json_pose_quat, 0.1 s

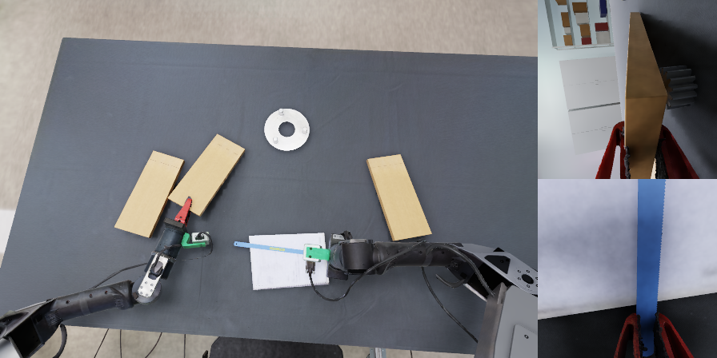R 300 -171 16, 1 6 -100, 99 -14 0, 12. L 438 220 66, 92 -30 -25, -22 13 -97, 16. Camera 310 -7 872, 24 1 -97, -1 -100 -1
{"right": {"position": [0.300, -0.171, 0.016], "rotation": [0.017, -0.754, -0.656, -0.023], "gripper": 0.012}, "left": {"position": [0.438, 0.220, 0.066], "rotation": [0.372, -0.448, 0.652, -0.486], "gripper": 0.016}}

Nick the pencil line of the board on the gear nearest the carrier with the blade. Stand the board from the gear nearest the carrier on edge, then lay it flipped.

{"right": {"gripper": 0.000}, "left": {"position": [0.439, 0.220, 0.066], "rotation": [0.373, -0.447, 0.652, -0.486], "gripper": 0.000}}
